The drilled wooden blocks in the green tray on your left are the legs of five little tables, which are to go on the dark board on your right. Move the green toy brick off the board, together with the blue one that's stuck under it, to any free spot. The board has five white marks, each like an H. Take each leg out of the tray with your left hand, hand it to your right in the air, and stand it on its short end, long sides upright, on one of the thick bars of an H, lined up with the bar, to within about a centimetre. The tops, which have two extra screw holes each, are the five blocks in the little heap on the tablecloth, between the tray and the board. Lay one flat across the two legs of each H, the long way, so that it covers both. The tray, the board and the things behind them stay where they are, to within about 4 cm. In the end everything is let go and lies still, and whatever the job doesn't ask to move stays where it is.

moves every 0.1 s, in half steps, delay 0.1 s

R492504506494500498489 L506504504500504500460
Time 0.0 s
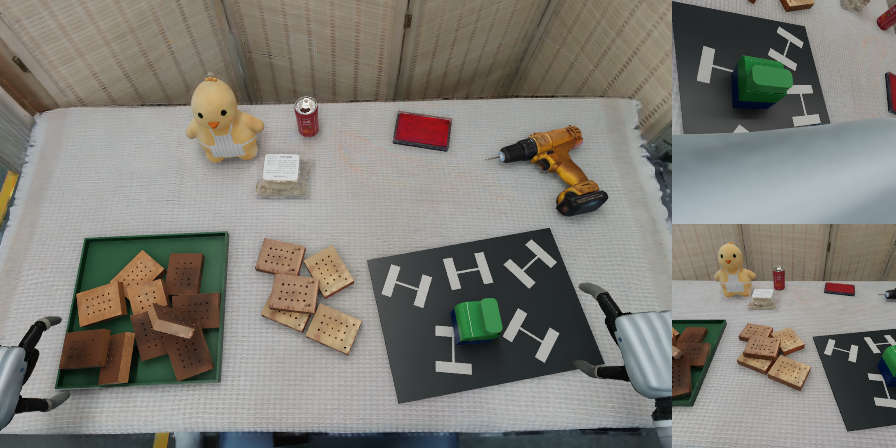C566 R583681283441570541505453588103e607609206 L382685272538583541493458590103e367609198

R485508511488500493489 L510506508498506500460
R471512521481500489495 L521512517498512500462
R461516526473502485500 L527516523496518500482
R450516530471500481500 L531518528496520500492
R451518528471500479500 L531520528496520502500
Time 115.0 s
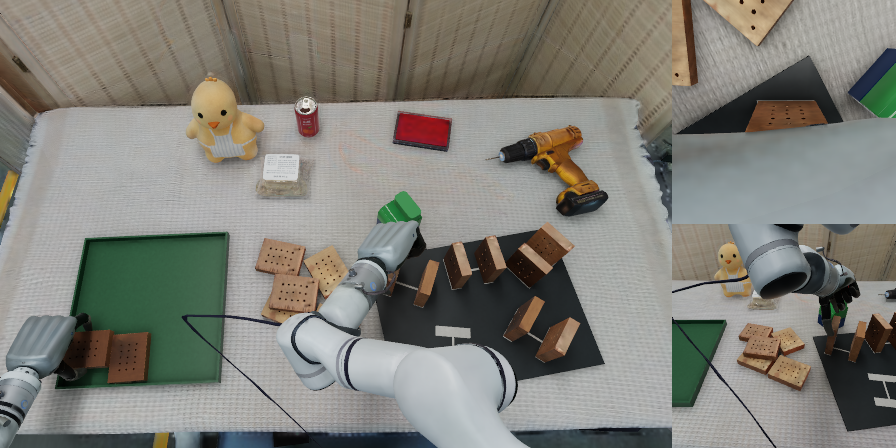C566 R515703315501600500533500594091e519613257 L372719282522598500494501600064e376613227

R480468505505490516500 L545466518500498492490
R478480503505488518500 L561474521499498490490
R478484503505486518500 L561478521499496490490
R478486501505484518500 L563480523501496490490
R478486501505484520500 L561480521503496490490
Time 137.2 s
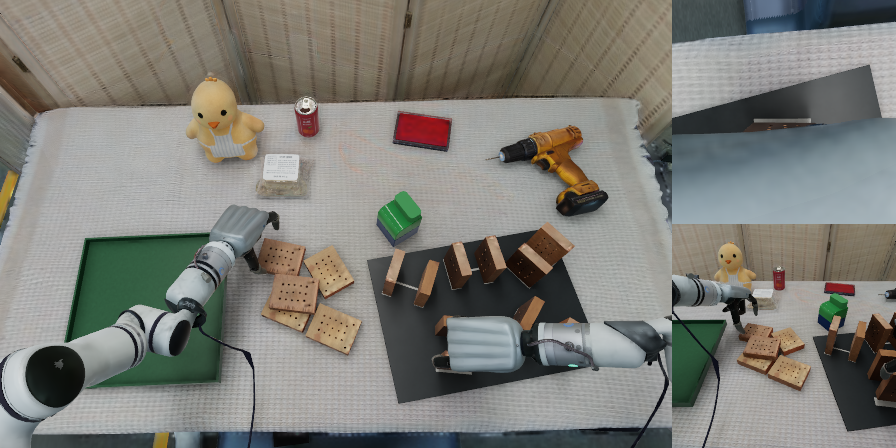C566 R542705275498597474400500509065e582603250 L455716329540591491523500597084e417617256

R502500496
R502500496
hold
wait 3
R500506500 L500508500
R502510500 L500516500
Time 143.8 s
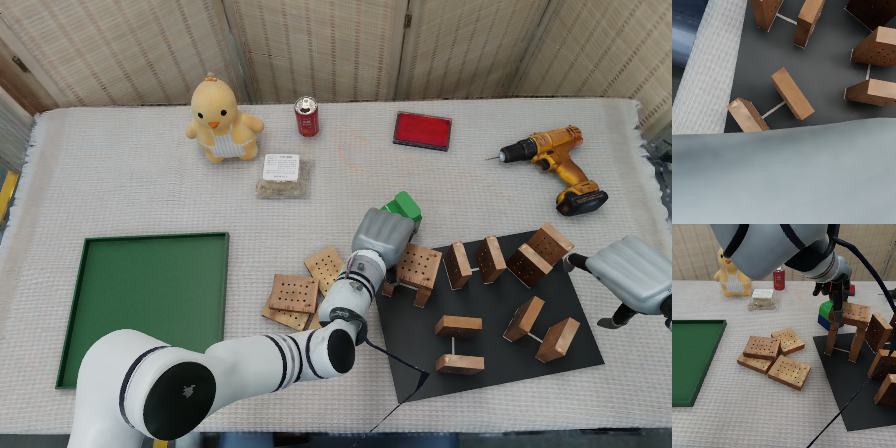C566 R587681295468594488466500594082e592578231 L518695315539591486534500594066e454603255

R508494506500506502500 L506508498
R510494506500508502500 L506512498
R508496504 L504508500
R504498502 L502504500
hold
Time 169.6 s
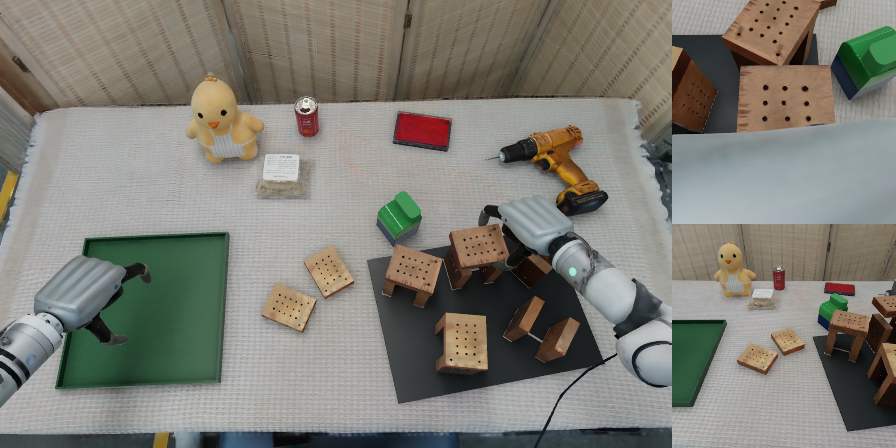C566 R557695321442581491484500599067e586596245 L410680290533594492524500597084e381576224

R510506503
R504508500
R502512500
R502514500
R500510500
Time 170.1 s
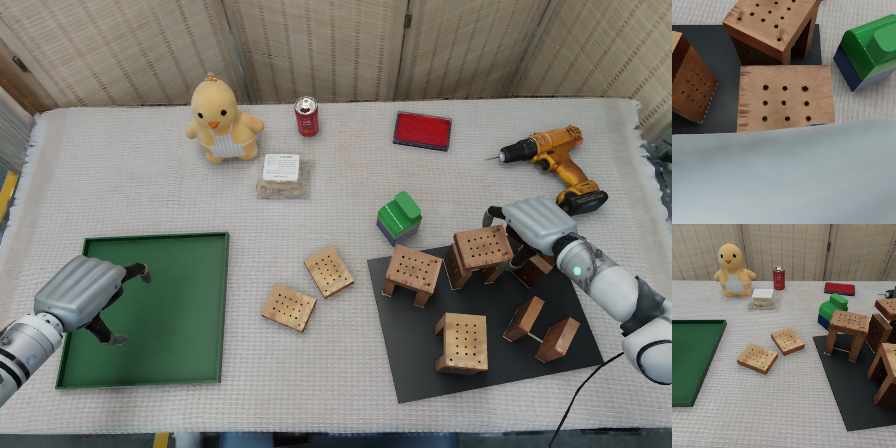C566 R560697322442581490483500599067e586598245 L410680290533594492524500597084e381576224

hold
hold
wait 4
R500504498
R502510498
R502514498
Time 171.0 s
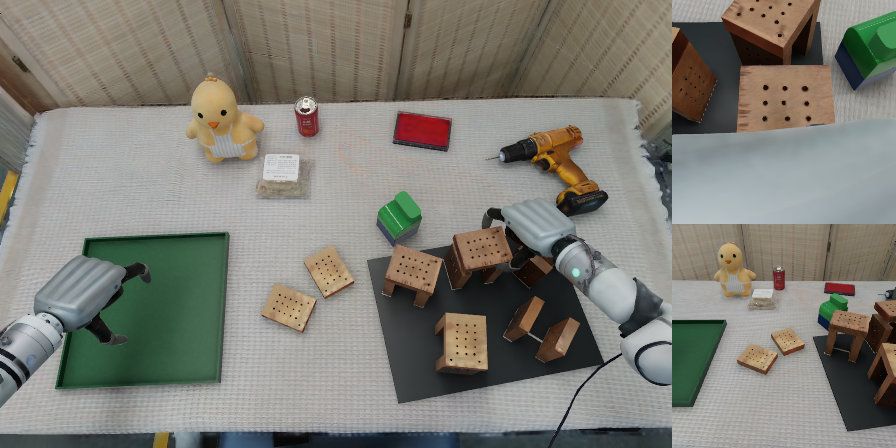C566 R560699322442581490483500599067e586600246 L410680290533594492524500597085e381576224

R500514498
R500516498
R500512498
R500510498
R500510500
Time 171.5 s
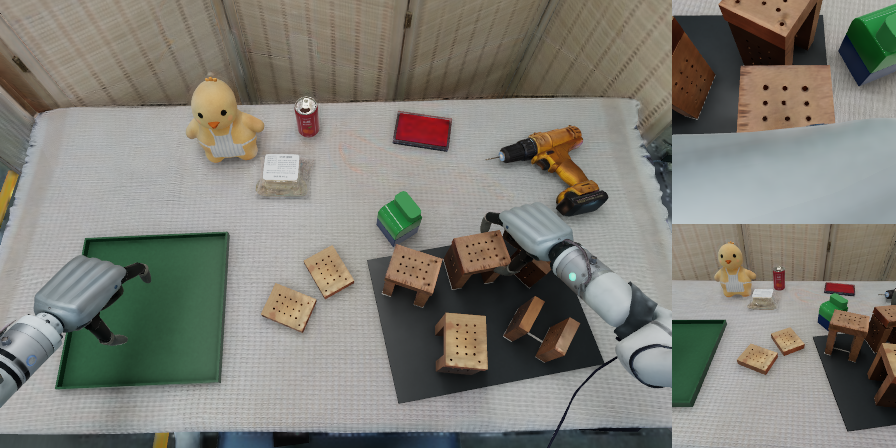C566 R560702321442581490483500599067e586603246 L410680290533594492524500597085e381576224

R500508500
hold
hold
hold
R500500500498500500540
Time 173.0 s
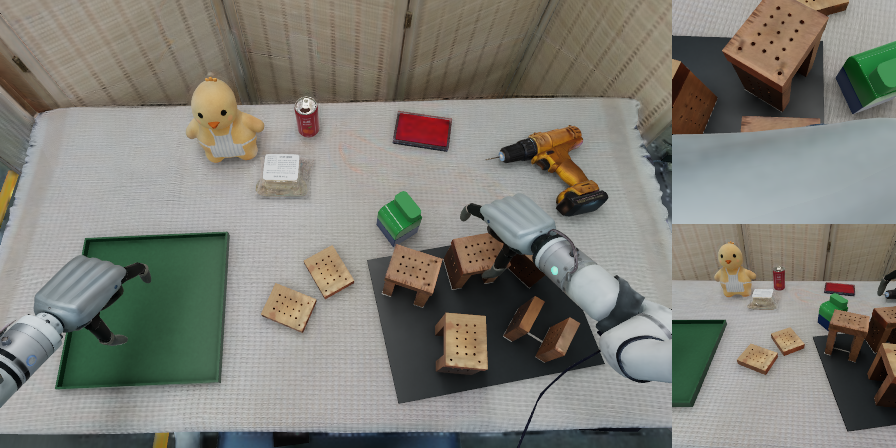C566 R549695321446584488478500598097e584595247 L410680290533594492524500597085e381576224

R424498500500494500500
R424498498500494500500
R426500498500494498500
R426500496500494500500
R426500496500494500500
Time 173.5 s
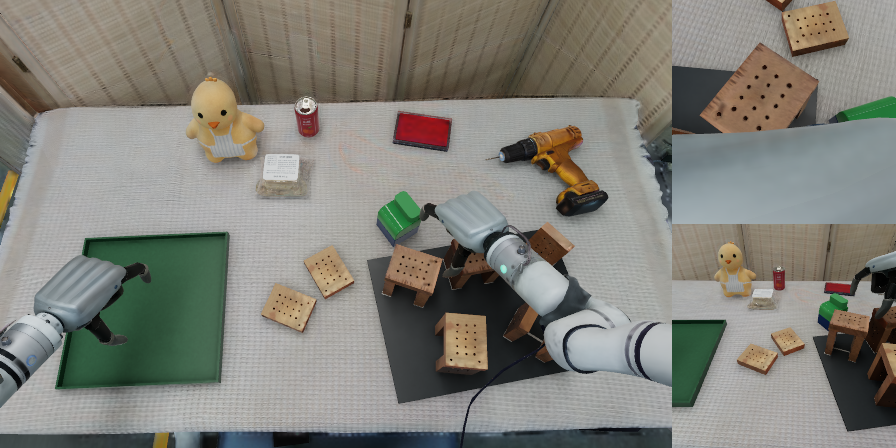C566 R532694321449585486473499596097e575594253 L410680290533594492524500597085e381576224

R428500498500494498500
R426500498500492498500
R428500496500492498500
R428500496500494498500
R428500496500494498500
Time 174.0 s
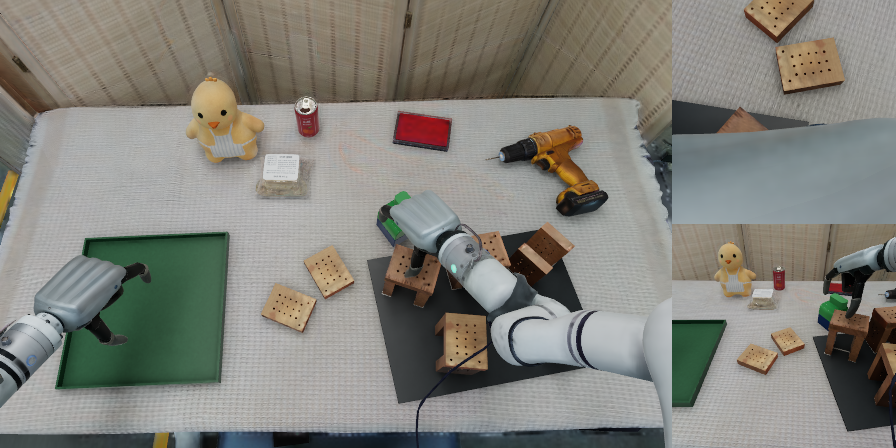C566 R514694321453587484467499594097e563593258 L410680290533594492524500597085e381576224

R426500496500492498500
R430500498500492496500
R428500498500494496500
R432506497500494498500
R436510497500492498500
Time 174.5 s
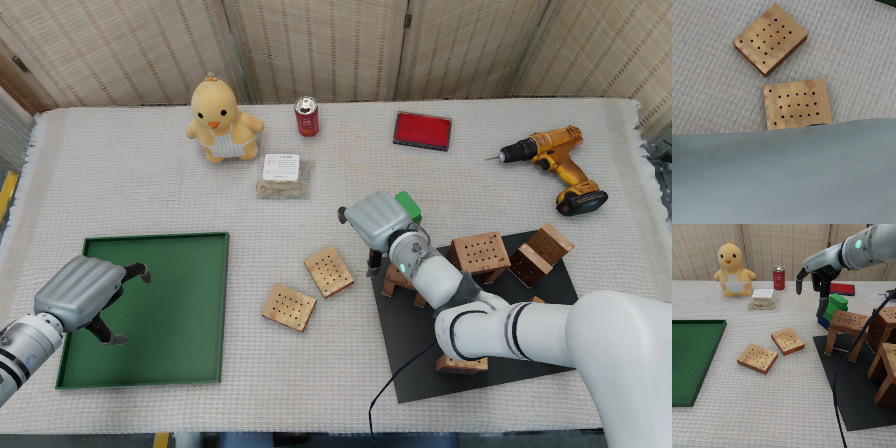C566 R497694321457589483461499592097e550593261 L410680290533594492524500597085e381576224

R452528498500492496500
R464544498500492496500
R478560495498494496500
R486560495500494496500
R492544496
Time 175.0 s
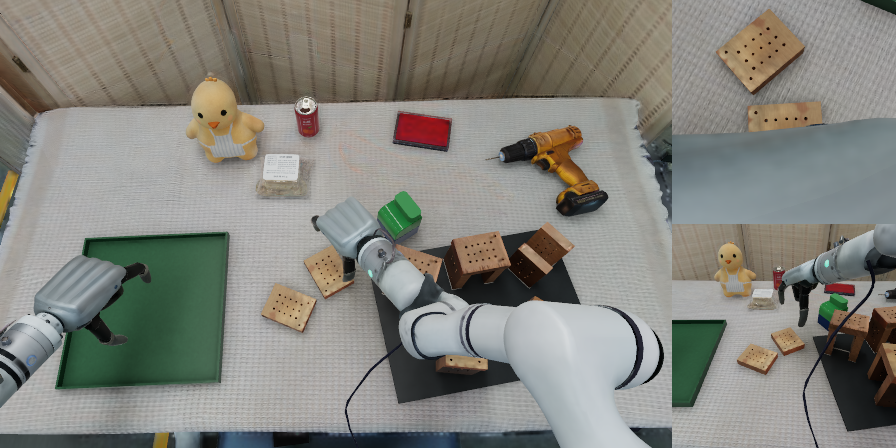C566 R488703321461590481455500589097e541601262 L410680290533594492524500597085e381576224

R492536498500496498500
R492530502
R492530496498496500500
R492526496
R494520498500498500500
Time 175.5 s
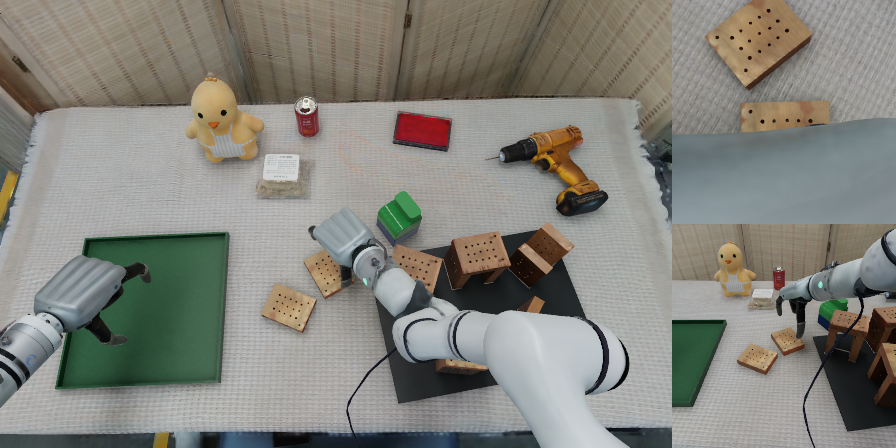C566 R486712321464591480452500588098e540610262 L410680290533594492524500597085e381576224

R494512498
R494510498
R496510500500498500500
R494514498
R494514500
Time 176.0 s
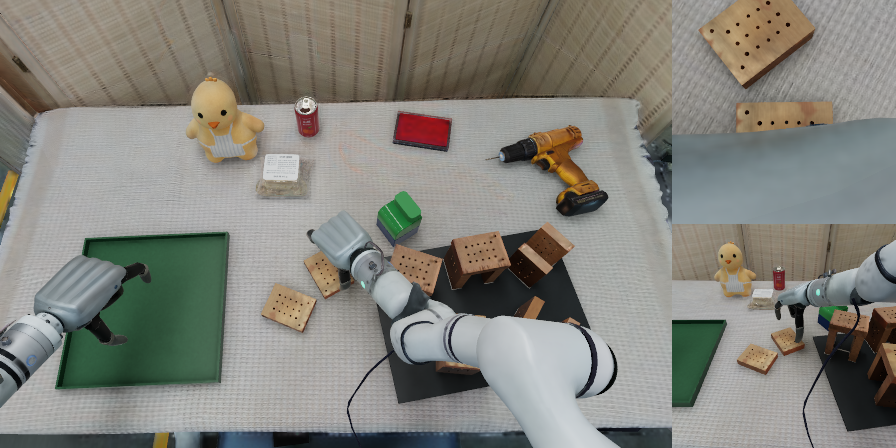C566 R486715321464591480451500587098e539613262 L410680290533594492524500597085e381576224

R494508498
R496502498
hold
hold
hold
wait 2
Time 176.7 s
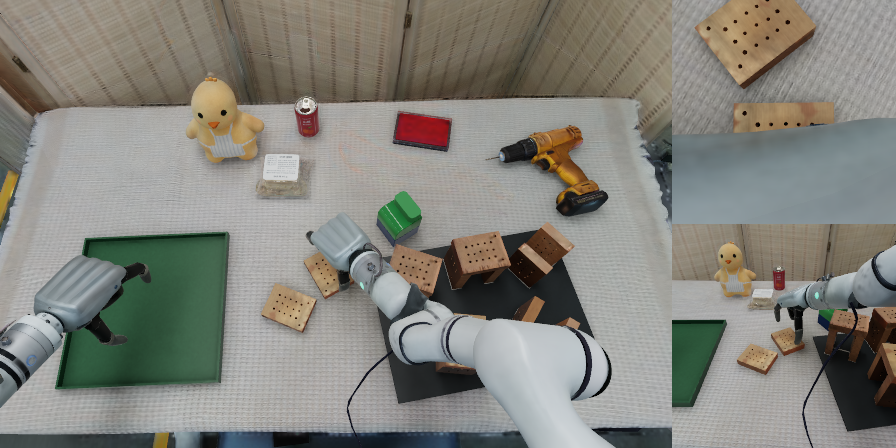C566 R485717321464591480451500587098e539615261 L410680290533594492524500597085e381576224

hold
hold
R500508500
R500518500
R500526498
R498528498500498498500
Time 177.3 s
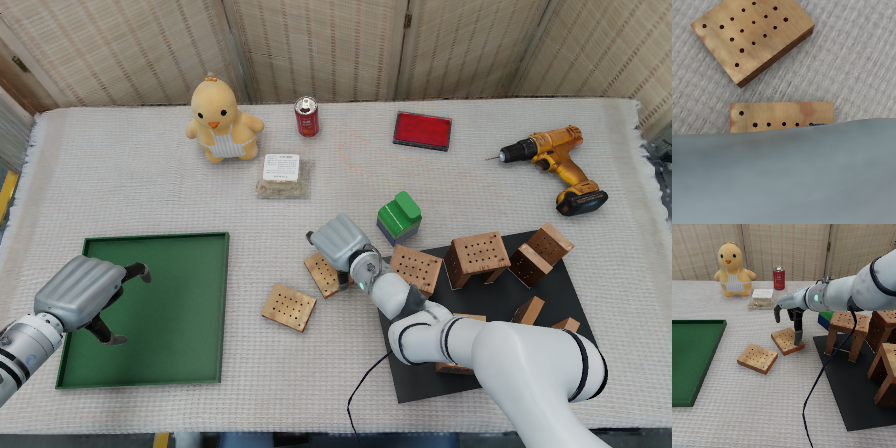C566 R485719321464591480451500587098e539617261 L410680290533594492524500597085e381576224

R500524498
R500520496
R500516498
R500516498
R500516498
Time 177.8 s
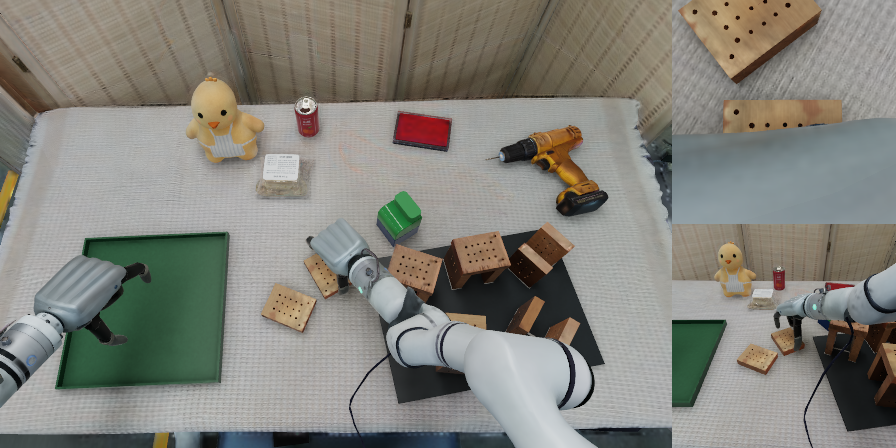C566 R485723321465591480450500587098e538622260 L410680290533594492524500597085e381576224

R500516498
R500510500
R500504498
hold
hold
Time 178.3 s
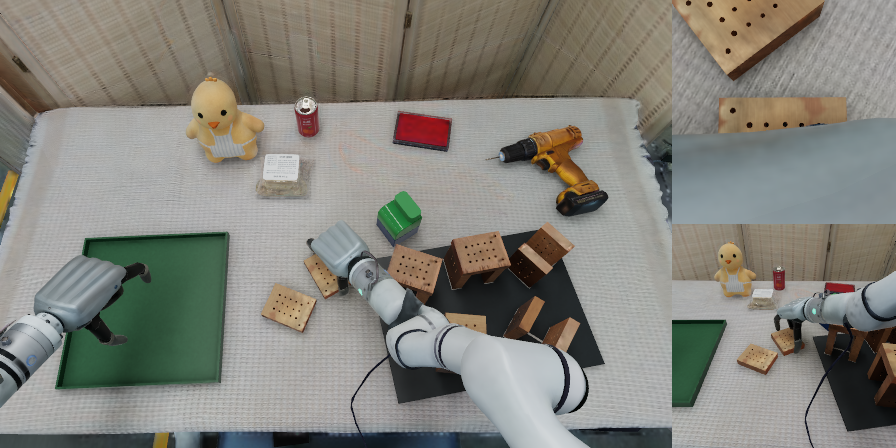C566 R485726321465591480450500587098e538624259 L410680290533594492524500597085e381576224

hold
hold
R500500500500500500460
R500500500500500500460
R500500500500500500460
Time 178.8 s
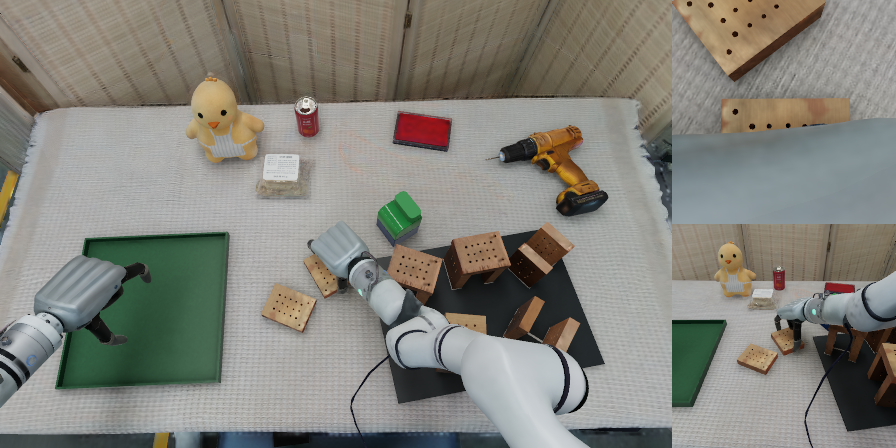C566 R485726321465591480450500587086e538624259 L410680290533594492524500597085e381576224

R500500500500500500460
R500500500500500500460
R500488500
R500476500
R502452506500502502490
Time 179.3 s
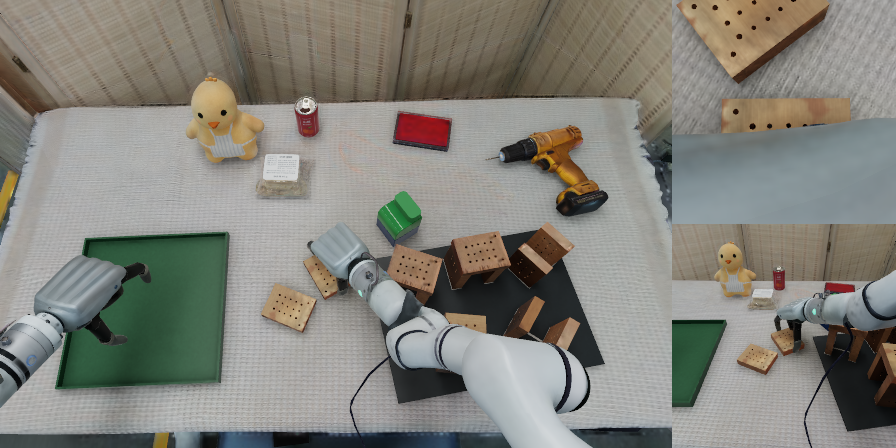C566 R485725320465591479450501587086e538622259 L410680290533594492524500597085e381576224

R506436508500506502490
R512428509502512500490
R516426507502518500490
R520428505500522500490
R522428507502524500490
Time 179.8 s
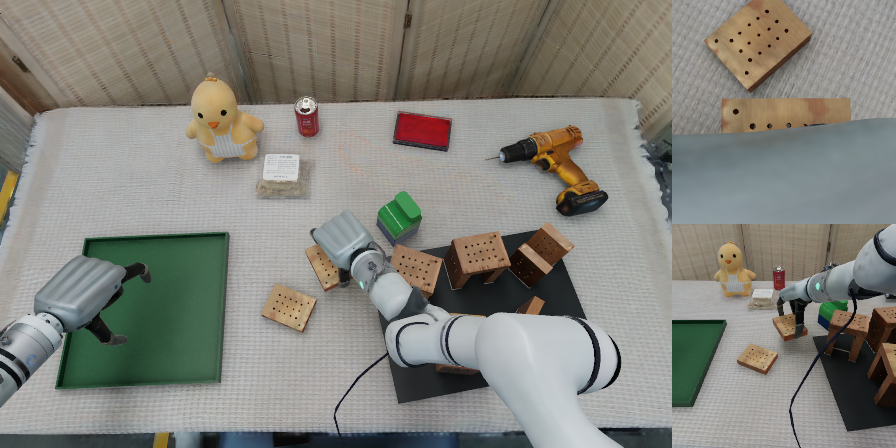C566 R487710320463591482458501591086e537607262 L410680290533594492524500597085e381576224

R522428507502524500490
R524430505502524500490
R532440506502524500490
R540454506502524500490
R556476505500524500490
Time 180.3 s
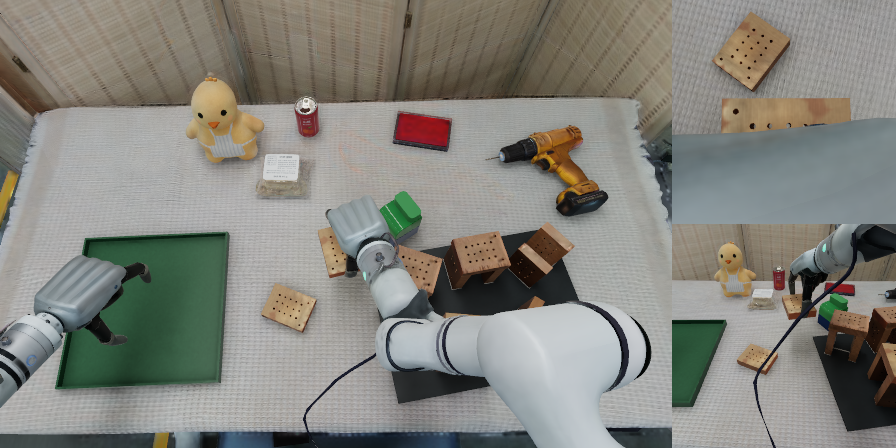C566 R493694320460591490478501598086e534591260 L410680290533594492524500597085e381576224

R566490505500524500490
R574498506500524500490
R576500506502524500490
R574498506502524498490
R574500504500524498490
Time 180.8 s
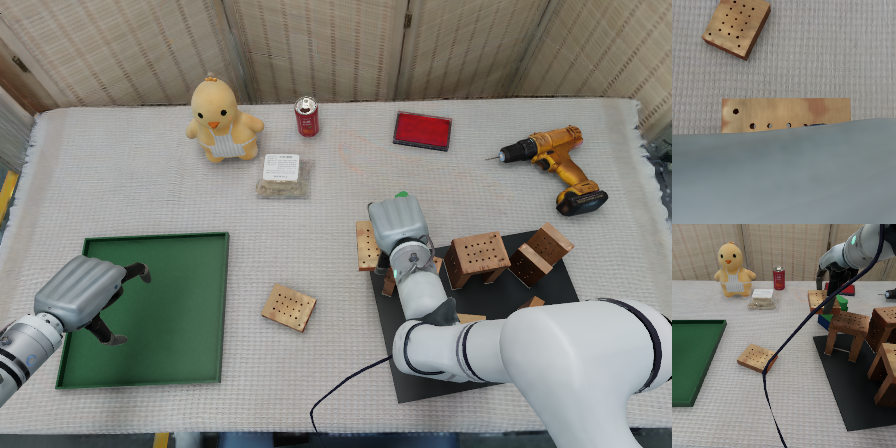C566 R509693321459591499498501600087e537588260 L410680290533594492524500597085e381576224

R574498506500524500490
R576500504500524500490
R576500504502524500490
R574500504502524500490
R576498504500524498490
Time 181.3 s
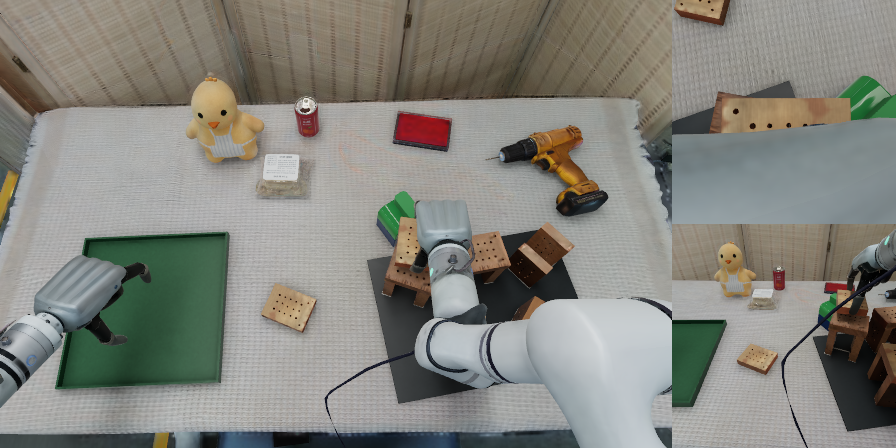C566 R527693321459591507518501598087e542588260 L410680290533594492524500597085e381576224

R574498504500524498490
R574498506500524500490
R574498506502524500490
R576498506502524500490
R574500504500524500490
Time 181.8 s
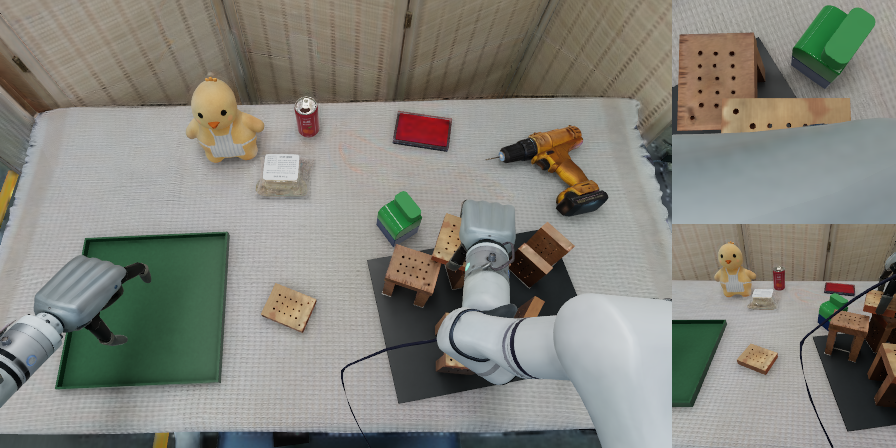C566 R544693322462591515538501593087e547588260 L410680290533594492524500597085e381576224

R576498506500524500490
R574498506500524500490
R576500504502524498490
R574500504502524498490
R574500504500524500490
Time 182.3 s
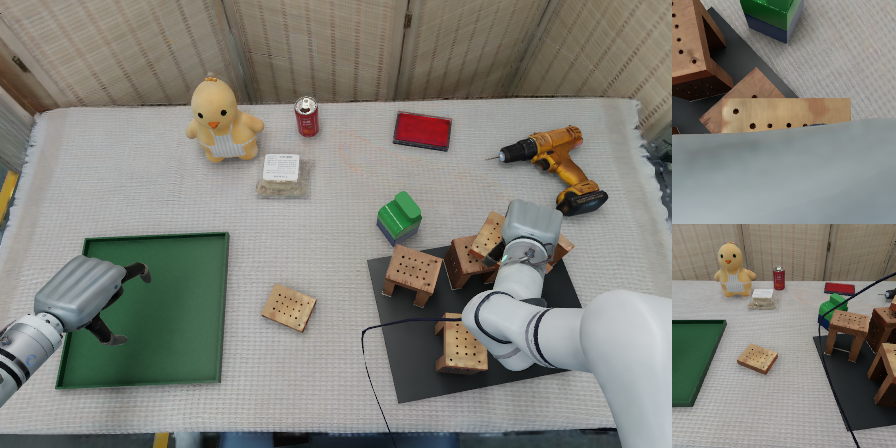C566 R562694322466591522556501583087e552588260 L410680290533594492524500597085e381576224

R574498504500524500490
R570498504502522500490
R560498503502518500490
R548498502500514500490
R540502504500512500490
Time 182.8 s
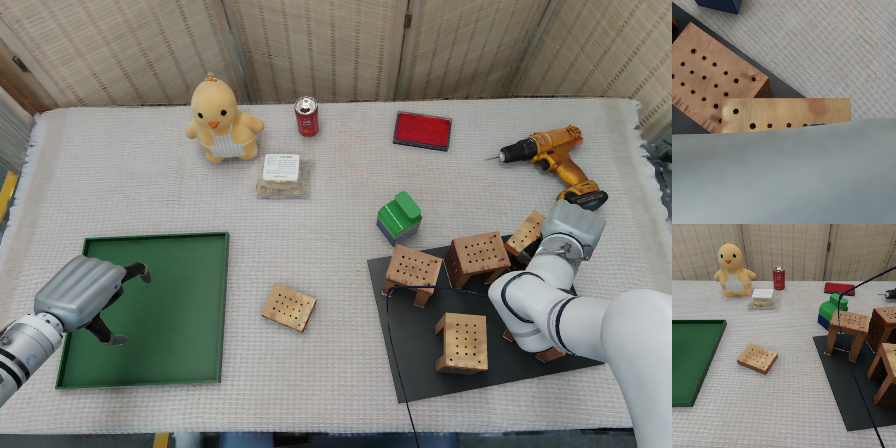C566 R578694323470591528570501572087e556590259 L410680290533594492524500597085e381576224

R532506504500510500490
R526506501500508500490
R518506499500506500490
R518506501500506498490
R512504501
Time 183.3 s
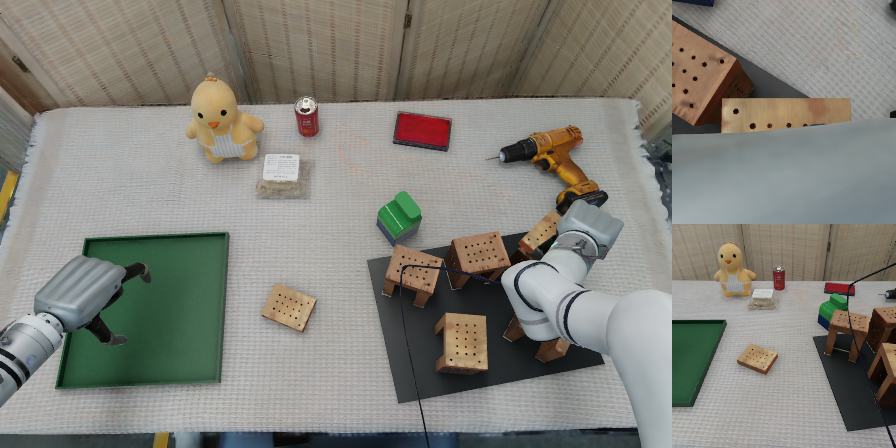C566 R584695323472591530575501566087e558592259 L410680290533594492524500597085e381576224

R510506501
R508510500500502500490
R508514500
R506510500
R502504500
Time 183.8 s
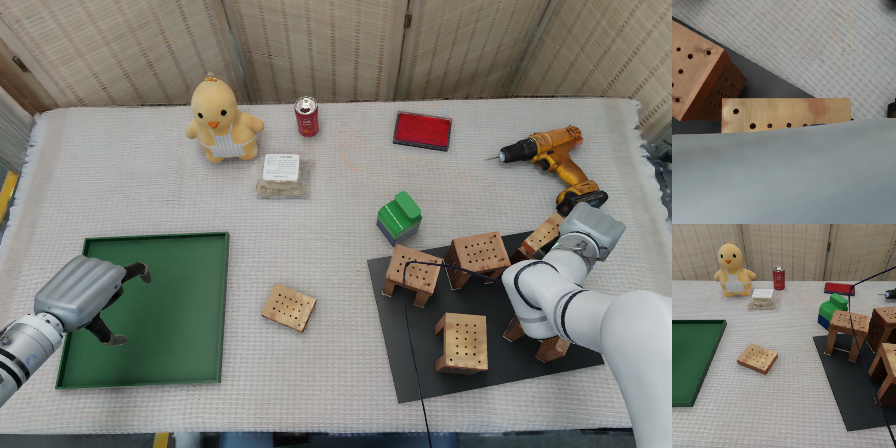C566 R586697323473592530576501565087e558594260 L410680290533594492524500597085e381576224

hold
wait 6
R502504500
R502510500502502500490
R502516498
R500518498
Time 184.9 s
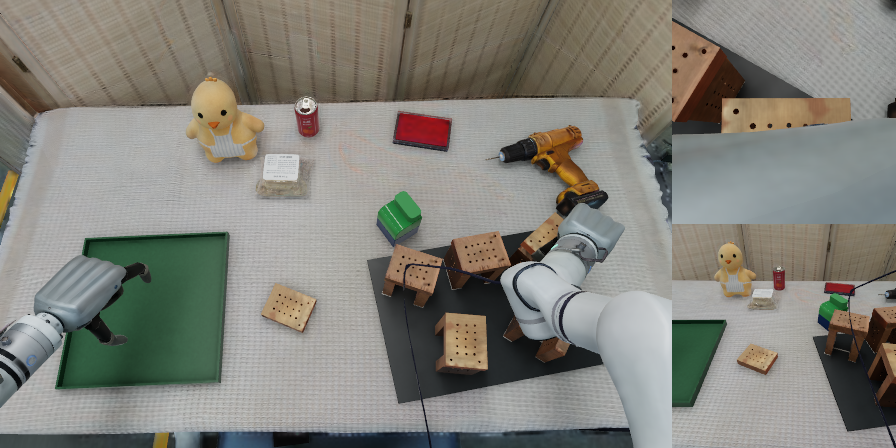C566 R586699323473591531577500564087e558595260 L410680290533594492524500597085e381576224

R500516498
R500512498
R500510498
R498510500
R498508500
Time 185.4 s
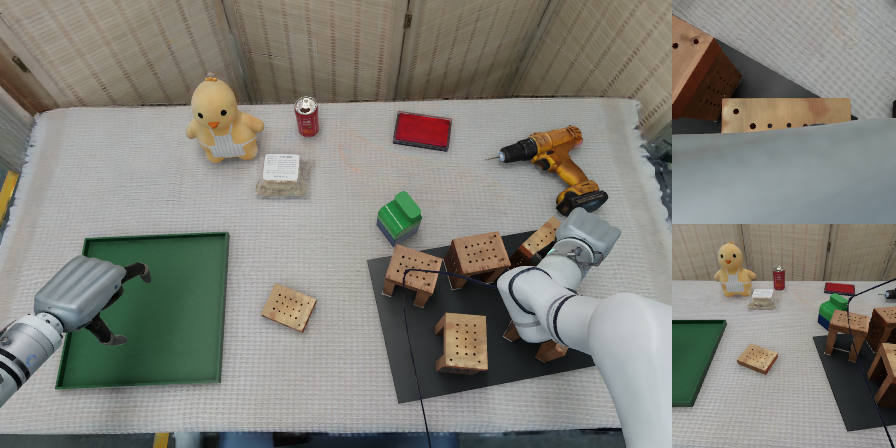C566 R587702323474591531577500564087e558598260 L410680290533594492524500597085e381576224

R498504500
hold
hold
hold
R500502500500500500521
R500500500500500500521
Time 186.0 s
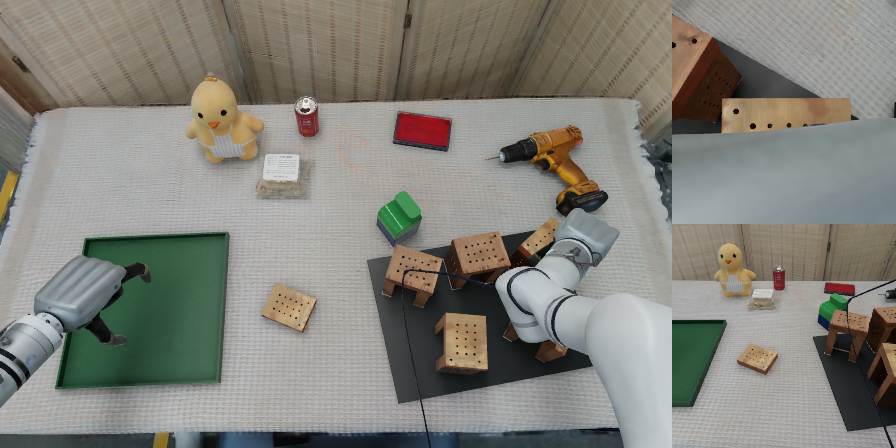C566 R586702323473591531577500564087e558599260 L410680290533594492524500597085e381576224

R500490498500500500518
R500478498500500500505
R494460500500496498500
R486452499500494498500
R464464496498486498500
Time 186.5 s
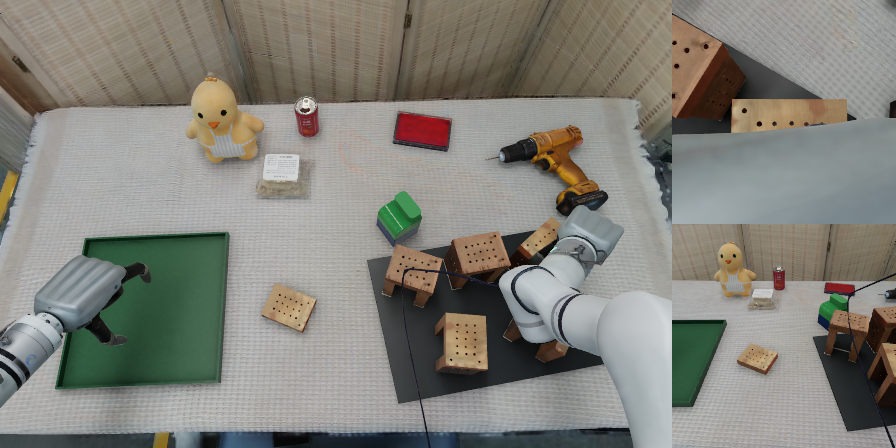C566 R586697323474592530576500565097e558595260 L410680290533594492524500597085e381576224

R448480493496480498500
R434494489494474500500
R432496489496472498500
R430498488496472498500
R430500488496472498500
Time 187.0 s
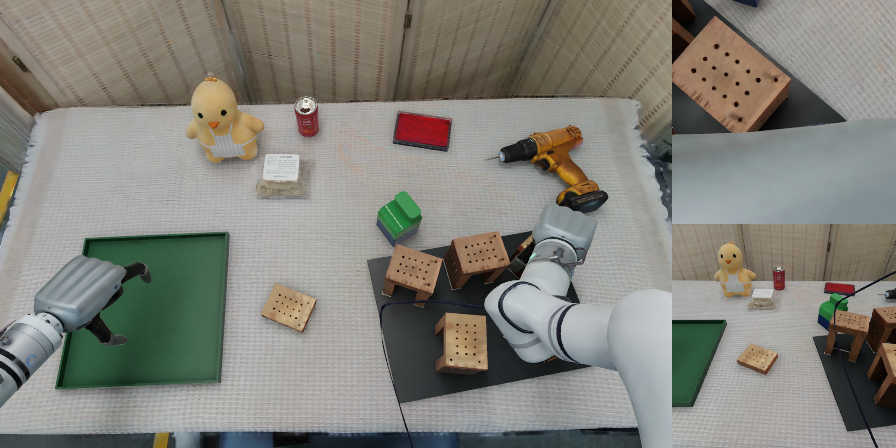C566 R572694320470593522561501579097e557589259 L410680290533594492524500597085e381576224

R430498488496472498500
R432498489496470498500
R430498488496470500500
R432498489496472500500
R430498488498472500500
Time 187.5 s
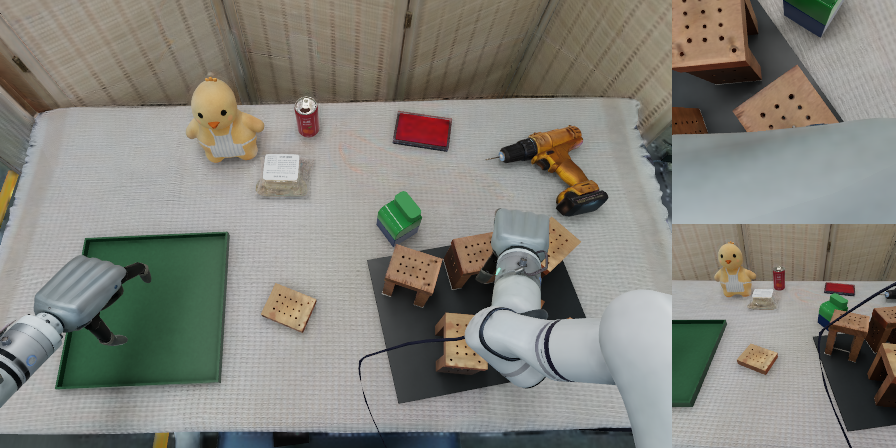C566 R555694317468594510540504592098e554587259 L410680290533594492524500597085e381576224

R430500488498472500500
R431500486498472498500
R429502486498470498500
R427502484498470500500
R431502484498472500500
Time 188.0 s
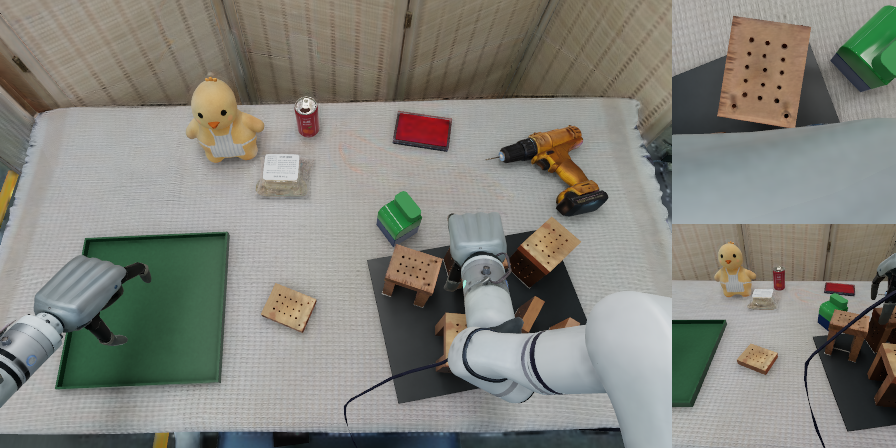C566 R538694314467595501516505599098e551586259 L410680290533594492524500597085e381576224

R429502484498472500500
R429502484498470500500
R429502484498470500500
R429502484498472500500
R429502482498472500500
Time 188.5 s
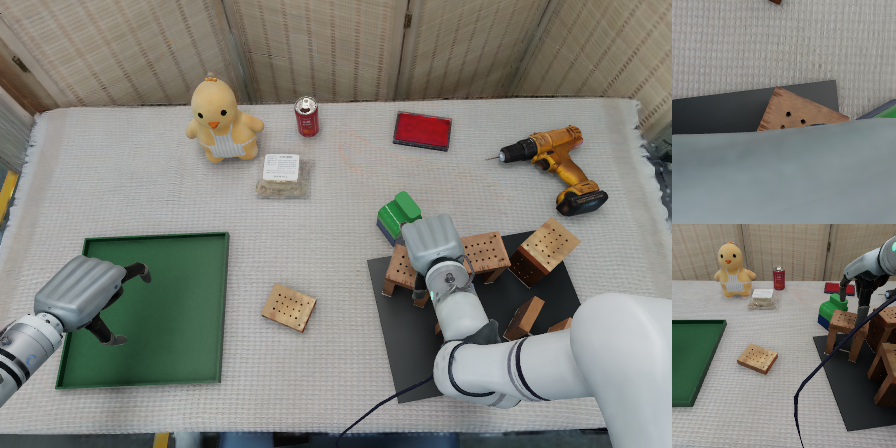C566 R521694311469595492491506599098e548586260 L410680290533594492524500597085e381576224

R429502484500470502500
R431500486500470500500
R431502486500472500500
R429502486502472500500
R431502484502470500500
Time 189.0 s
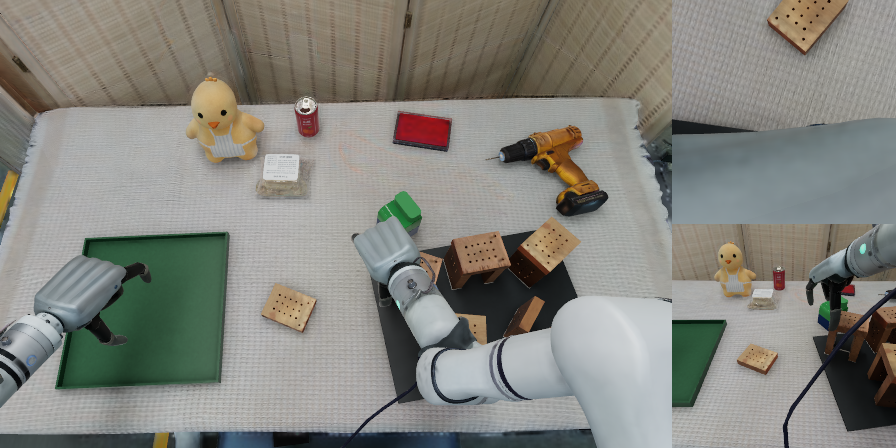C566 R503694308471595485467505594098e545587260 L410680290533594492524500597085e381576224

R431502484502470500500
R431500486502472500500
R429500484502472500500
R429502484502470500500
R431502484502470498500
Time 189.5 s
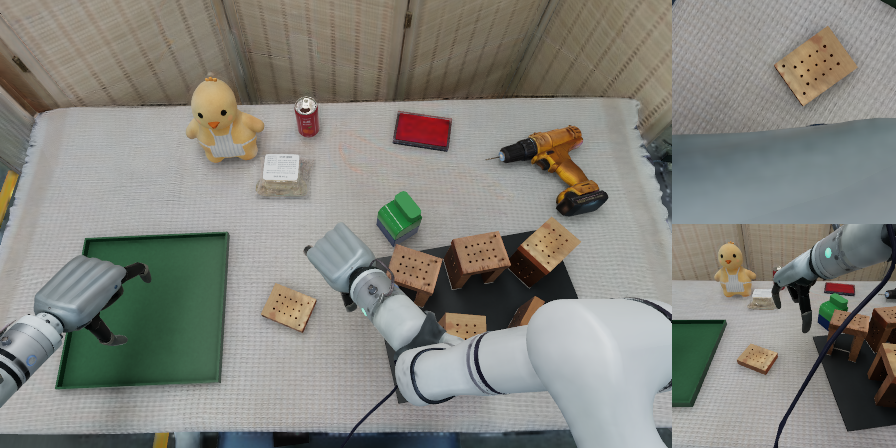C566 R486694305476595480445503583098e541589260 L410680290533594492524500597086e381576224

R431502484504472498500
R433504485504472498500
R437510485502470498500
R452530490504470498500
R468548490504472498500
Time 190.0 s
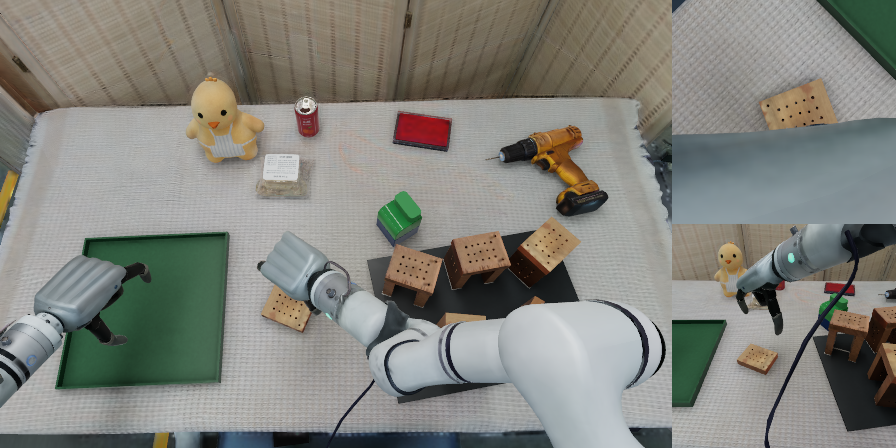C566 R470695302482596479425501567098e537593261 L410680290533594492524500597086e381576224

R485564489502474498500
R486560493504474498500
R494546496504482498500
R494536494502486498500
R492532496502488498500
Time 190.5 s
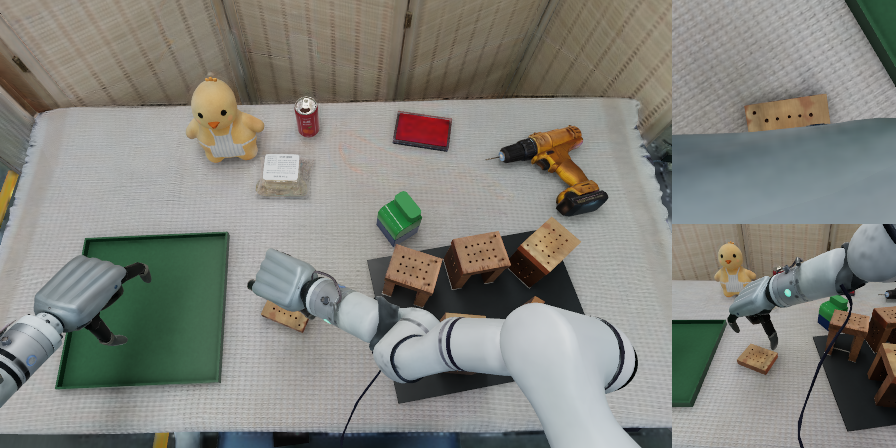C566 R466707301488597479414500550098e542609262 L410680290533594492524500597086e381576224

R494532496502488498500
R494526496502490498500
R498522498502492498500
R498514498
R500514498500494498500
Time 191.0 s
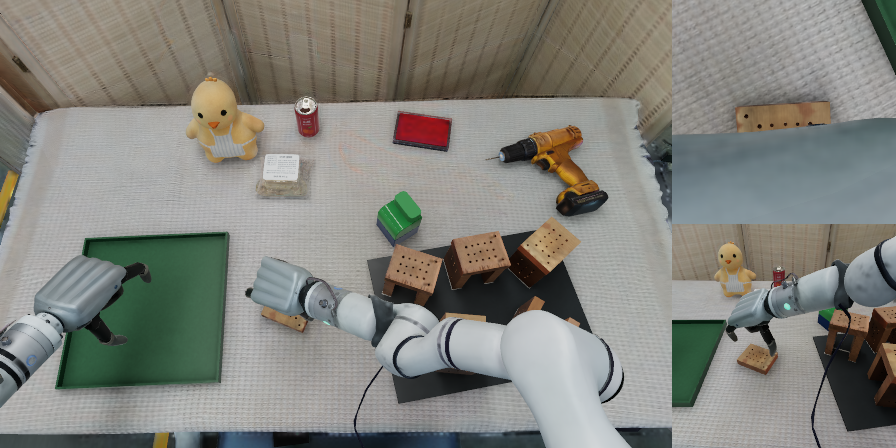C566 R464713301490597480410500543098e544617261 L410680290533594492524500597086e381576224

R496514498500494500500
R498516498504492498500
R498516496502492498500
R500510498
R502506500
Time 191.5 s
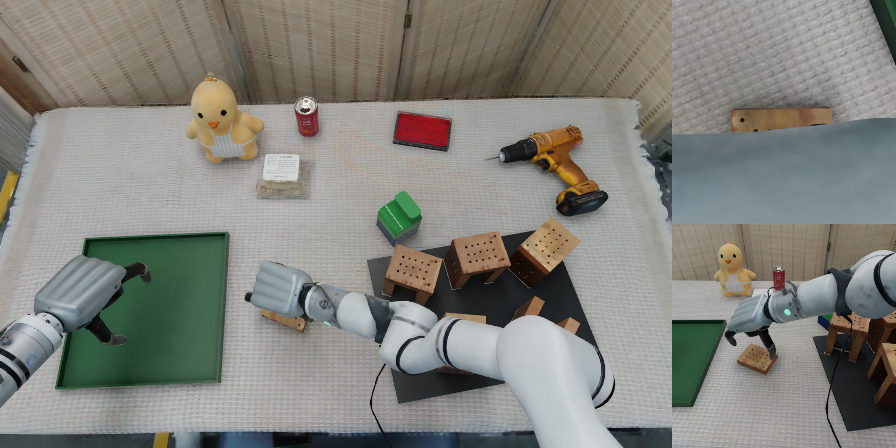C566 R464716301491598480408500539098e544620260 L410680290533594492524500597086e381576224

hold
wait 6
R500508500
R500518500
R500524500
R502526498
